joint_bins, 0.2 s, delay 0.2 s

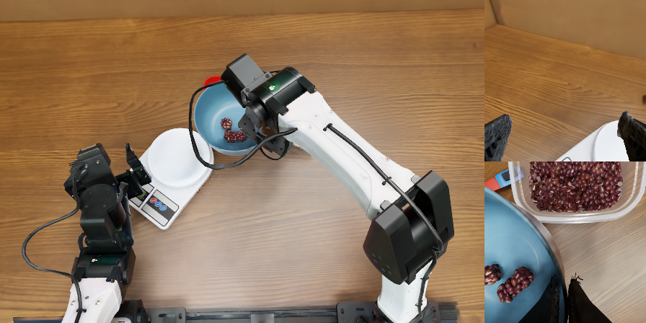R joints 37 114 102 -71 8 73, 352 -24 153, 20 -2 -98, -58 -81 -10, 5. L joints -1 53 13 20 -16 -11, 310 292 161, 90 27 -33, 31 -95 9, 90. Camera 31 28 897, 34 0 -94, -3 -100 -1

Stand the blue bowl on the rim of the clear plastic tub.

112 123 118 135 124 114 0 115 151 149 111 115 101 255
